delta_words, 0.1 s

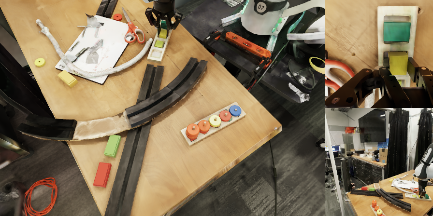R 5 609 651, 0 100 0, 97 0 -26, 27. Camera 635, 0 89 46, 100 0 0

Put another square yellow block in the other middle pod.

R left 2 up 1 away 1 tipaway 0 close 27
